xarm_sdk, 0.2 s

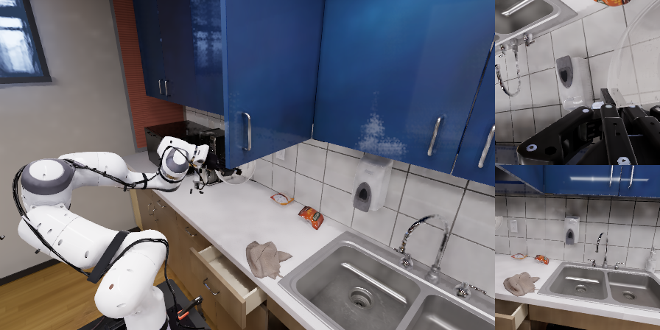R 529 205 590, 79 -44 -43, 54 83 13, 5. Camera -136 -599 1048, 62 69 -38, 75 -67 0
arm.set_servo_cartesian([528.8, 205.1, 590.2, 163.4, 63.2, 132.4])
arm.set_gripper_position(52)

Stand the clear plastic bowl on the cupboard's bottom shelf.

arm.set_servo_cartesian([533.8, 176.0, 664.6, 161.8, 63.1, 137.4])
arm.set_gripper_position(0)
